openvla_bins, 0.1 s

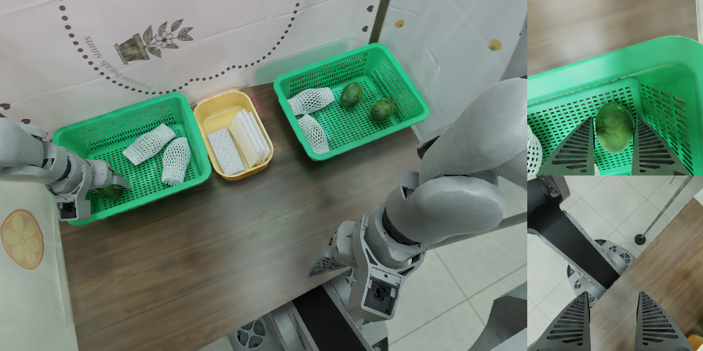R 130 185 572, -13 54 83, -94 -34 7, 83. L -391 31 840, -2 18 98, -100 8 -3, 68. Camera 827, 0 -35 -93

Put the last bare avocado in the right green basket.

128 128 128 128 128 128 180 128 128 128 128 128 128 126
